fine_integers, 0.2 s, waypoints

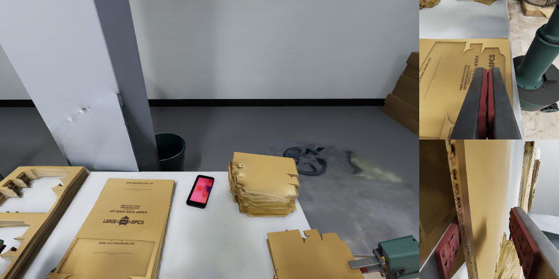R 442 -401 76, 0 90 -44, 1 44 90, 30. L 355 398 195, 3 -84 -55, -100 -3 0, 0. Base. Camera 204 -1 682, 81 0 -58, 0 -100 0
44249,-40089,7550,-155,-26653,-16532,3038,35466,39840,19512,16510,-15997,8944,0,0,0,0

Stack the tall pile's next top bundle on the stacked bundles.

44232,-40238,6605,-185,-27303,-15400,4700,35472,39829,19513,16518,-15990,8947,0,1,0,6
